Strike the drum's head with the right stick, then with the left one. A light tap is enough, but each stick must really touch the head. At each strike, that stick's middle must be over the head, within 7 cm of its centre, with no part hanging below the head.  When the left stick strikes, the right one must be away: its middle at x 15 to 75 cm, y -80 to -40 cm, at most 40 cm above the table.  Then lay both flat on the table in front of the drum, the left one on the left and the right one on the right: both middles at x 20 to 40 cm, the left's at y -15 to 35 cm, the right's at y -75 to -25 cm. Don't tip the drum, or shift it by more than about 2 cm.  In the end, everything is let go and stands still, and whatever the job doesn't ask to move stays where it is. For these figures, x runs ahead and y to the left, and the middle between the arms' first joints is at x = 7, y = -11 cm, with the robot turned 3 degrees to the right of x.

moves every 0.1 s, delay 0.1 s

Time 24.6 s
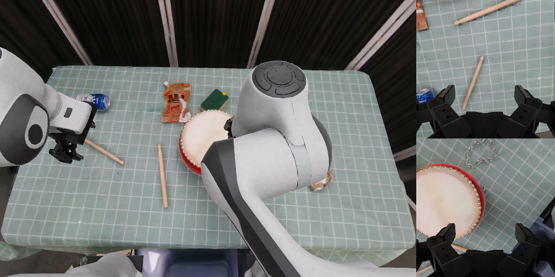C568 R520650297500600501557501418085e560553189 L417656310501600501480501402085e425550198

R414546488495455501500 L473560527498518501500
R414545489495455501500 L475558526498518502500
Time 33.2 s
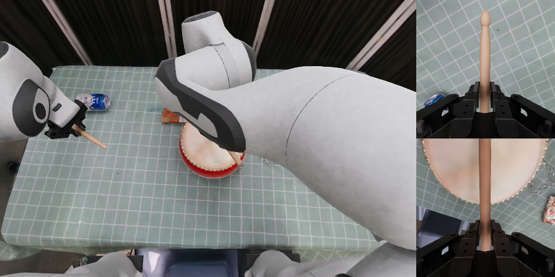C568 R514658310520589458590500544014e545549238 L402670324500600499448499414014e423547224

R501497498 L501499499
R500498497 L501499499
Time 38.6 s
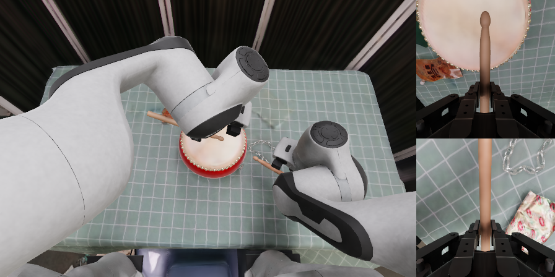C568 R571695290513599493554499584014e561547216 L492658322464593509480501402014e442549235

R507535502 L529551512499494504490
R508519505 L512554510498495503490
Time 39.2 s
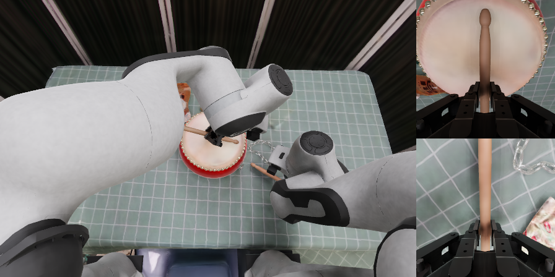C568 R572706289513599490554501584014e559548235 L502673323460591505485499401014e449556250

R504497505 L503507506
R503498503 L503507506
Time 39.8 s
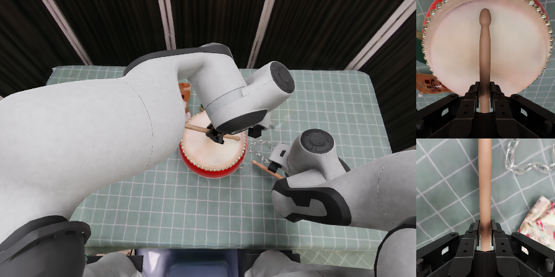C568 R573706291514599491555499584014e560548235 L503671325461592506486501401014e449556250

L481469435497499490490
L471488415497499489490
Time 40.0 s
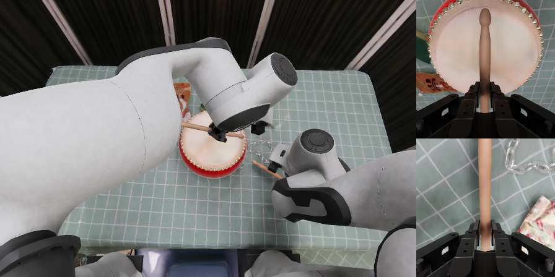C568 R573706291514599491555499584014e560548235 L504666323465593505488501401014e447554246

L464509403499499489490
L460522400499499489490
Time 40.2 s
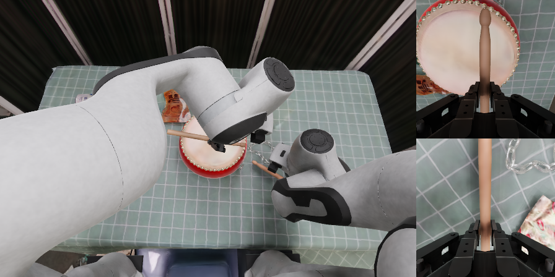C568 R573706290514599491555500584014e560548235 L502664309471596502489499401014e443550234

L460528401500499489490
L462530405501499489490
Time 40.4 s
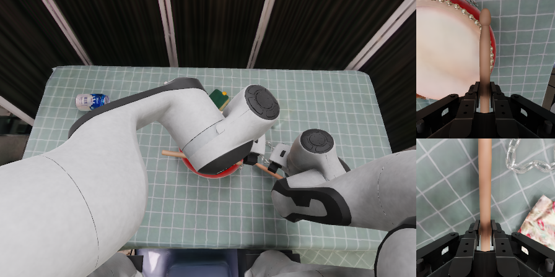C568 R573706290514599491555500584014e560548235 L499668298475597501490498400014e440548225

L466533415501499490490
L469535424502500490490
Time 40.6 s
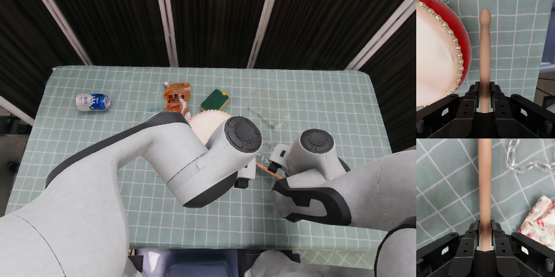C568 R573706290514599491555500584014e560548235 L496673284480598499491497400014e436547215

L474544444502500492490
L479552460502500494490
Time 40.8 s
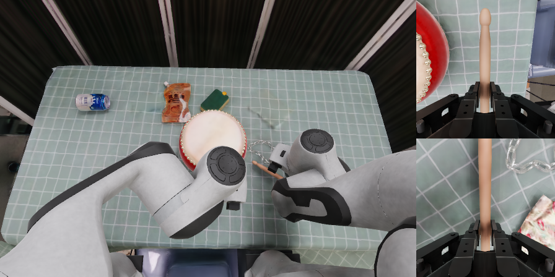C568 R573706290514599491555500584014e560548235 L492681271485599500491499400014e432548208

L485558478501500496490
L491562487
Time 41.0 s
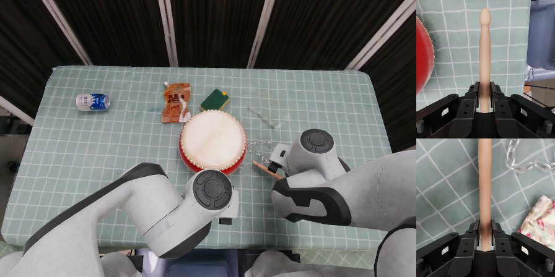C568 R573706290514599491555500584014e560548235 L490686268487599502490501401014e432548207

L496559493498498499490
L498557496497498500490
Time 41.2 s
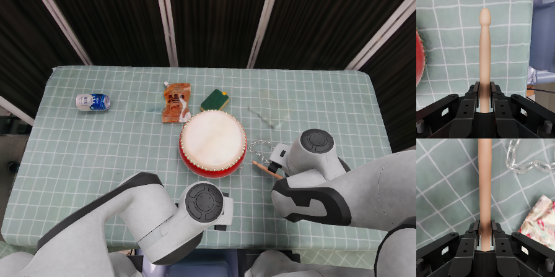C568 R573706290514599491555500584014e560548235 L488694267488599504489503401014e436548211

L500541496496498500490
L502525496495497499490
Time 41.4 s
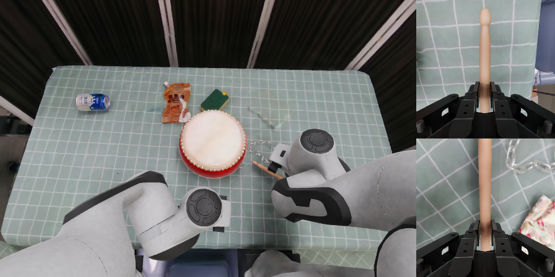C568 R573706290514599491555500584014e560548235 L487703266487599504490503401014e442548223

L503511498496498499490
L502503501
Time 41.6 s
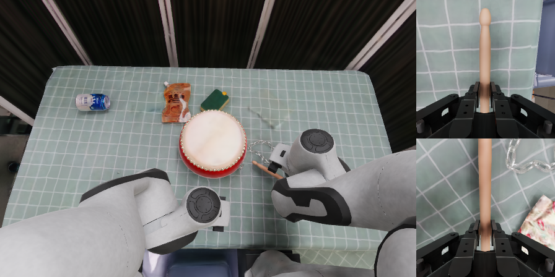C568 R573706290514599491555500584014e560548235 L488706265488599501491500400014e444549228

L499499502
L497500501
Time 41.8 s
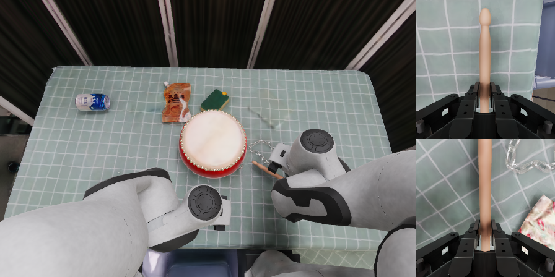C568 R573706290514599491555500584014e560548235 L489706265488599501491499400014e444549229

L497500501
L497500501
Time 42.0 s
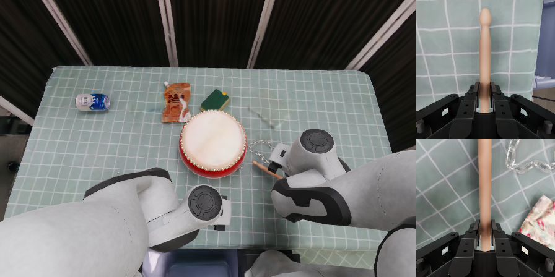C568 R573706290514599491555500584014e560548235 L489706265488599501491499400014e444549229

L497500501
L497500500
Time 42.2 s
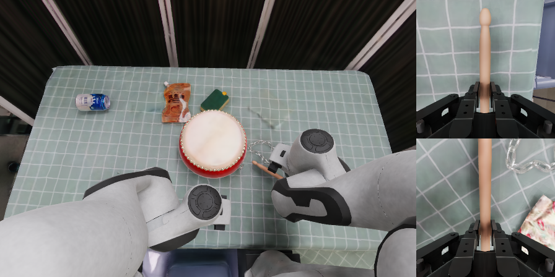C568 R573706290514599491555500584014e560548235 L489706266488599501491499400014e444549229

L498500500
L498500499
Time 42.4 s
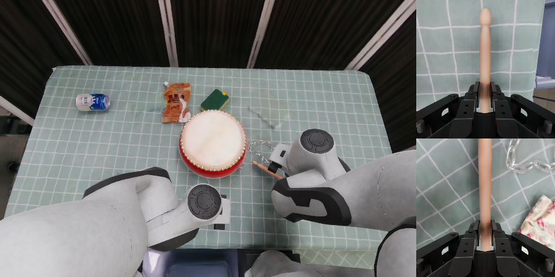C568 R573706290514599491555500584014e560548235 L489706266488599500492499400014e444549229

L498500499
hold
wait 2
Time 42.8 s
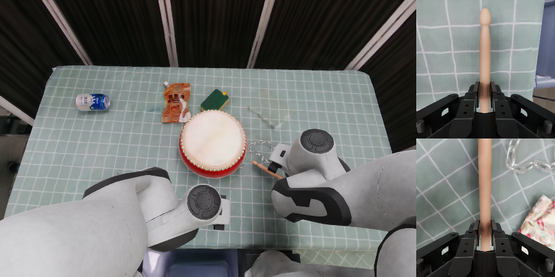C568 R573706290514599491555500584014e560548235 L488706265488599500491499400014e444549229

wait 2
R499502500 L500502501
R499505500 L500505501
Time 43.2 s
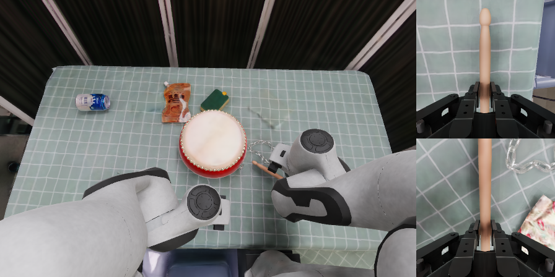C568 R573706290514599491555500584014e560548235 L488706265488599501491500400014e444549229

R499508500 L500508501
R499511500 L500511500
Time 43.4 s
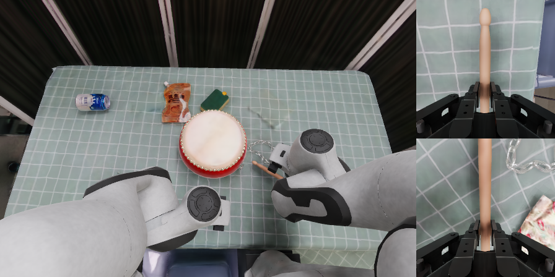C568 R573706290515599491554500584014e560548235 L488706266488599502490501400014e444549230

R499512500 L501511498
R499515500 L502513497497498499490
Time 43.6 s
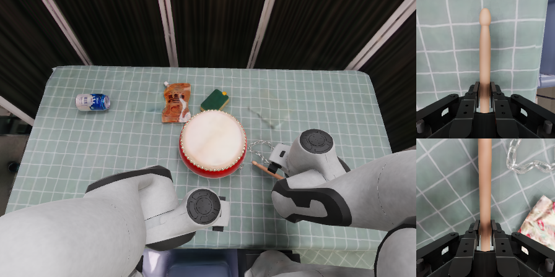C568 R573706290515598491554499584014e560548236 L488706266487599504490503401014e444549230

R500517500 L502515498497498499490
R500518500 L502516498497498500490
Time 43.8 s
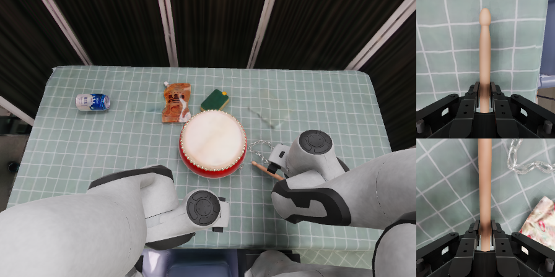C568 R573707290515598491554499584014e559549237 L488707266487599504489503401014e444549232

R501519501 L503517499496498500490
R502516502 L504515499496498500490
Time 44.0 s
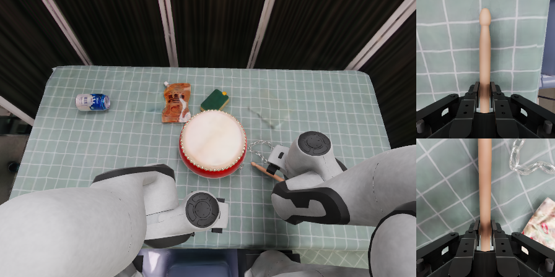C568 R573708290515599491554500584014e559549239 L487709265487599505489503401014e444550234

R502514502 L506512500496498499490
R502511503 L507509501496498500490
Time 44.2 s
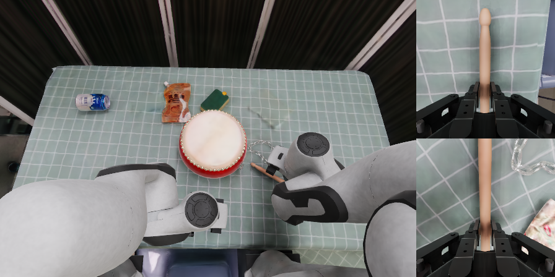C568 R573710290515598491554500584014e559550241 L487710265487599504490503401014e445550236

R502509503 L506507501497498500490
R501508502 L506506502497498500490
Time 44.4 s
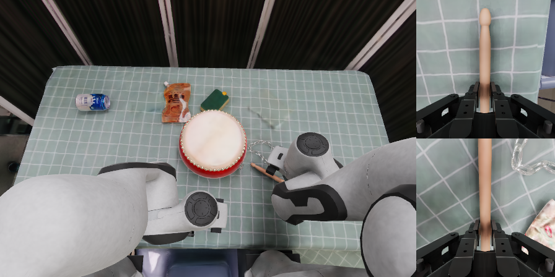C568 R573710290515598491554500584014e559550242 L487710265488599503490502401014e445551237

R501508502 L505506501497498500490
R501507501 L505506501
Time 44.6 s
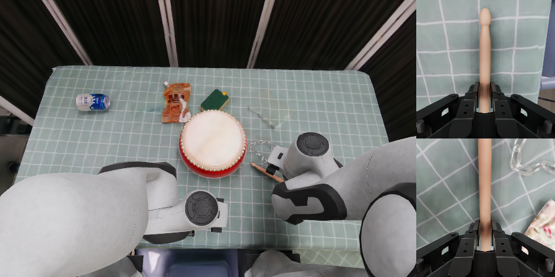C568 R573710290515599491554500584014e559550242 L487711266488599503490502400014e445551238

R501506501 L504505500
R501504501 L502503499
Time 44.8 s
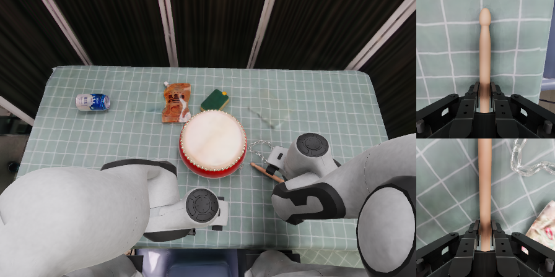C568 R573711290514599491554500584014e559551244 L488712266488599501492500400014e446551240

L501501498
R500500500 L500500500
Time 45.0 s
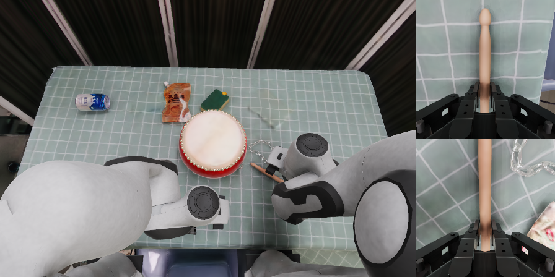C568 R573712290514599491554500584014e559551245 L488712266488599501492500400014e446552241

L500500500
R500499500
R500498499
R500497499
R499496498
R499496498
R499495498
R499494497
R499493497
R498492497
R498491496
R498490496
R498490496
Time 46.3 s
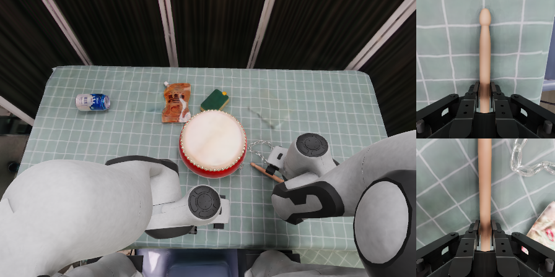C568 R573712290514599491554500584014e559551245 L488712266488599501492500400014e446552241

R498490496500500500527 L499500499500500500537
R498489496500500500527 L499499499500500500537
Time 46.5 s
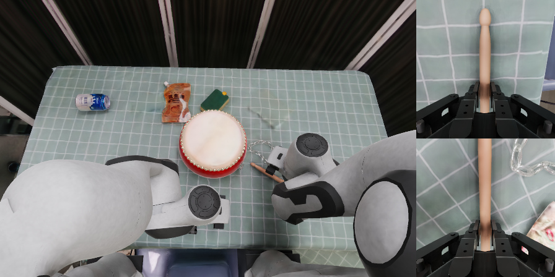C568 R573712290514599491554500584014e559551245 L488712266488599501492500400014e446552242

R498477496500500500527 L499487499500500500537
R498464496500500500516 L500473500500499499525
